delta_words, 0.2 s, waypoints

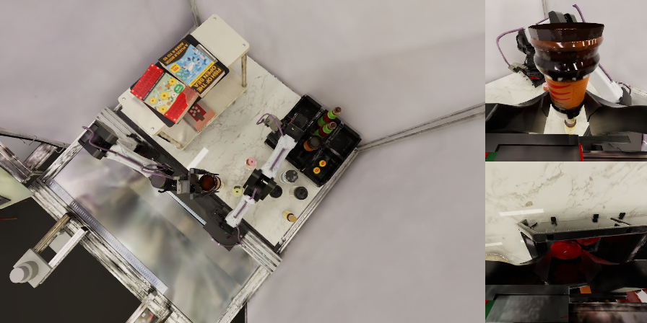R 199 981 241, -12 95 27, 66 -13 74, 66. L -117 790 12, 99 -16 1, 1 1 -100, 64. Camera 1024, -1 99 13, 100 1 0

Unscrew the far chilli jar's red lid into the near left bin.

R left 1 down 8 near 6 tipnear 1 tipleft 1 close 15 L away 1 tipaway 0 close 18
